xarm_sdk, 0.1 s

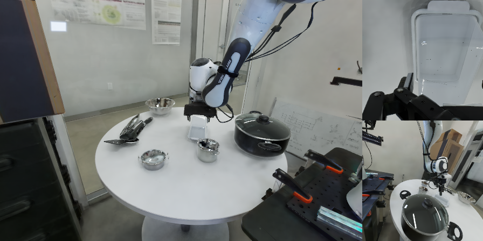R 683 -5 85, 25 -25 -94, 69 72 -1, 86. Camera 38 551 499, 74 -51 -44, -56 -83 2
arm.set_servo_cartesian([682.6, -4.8, 85.4, -179.6, 20.6, 136.5])
arm.set_gripper_position(850)

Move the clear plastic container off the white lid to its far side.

arm.set_servo_cartesian([682.3, -4.5, 84.5, -180.0, 20.0, 136.2])
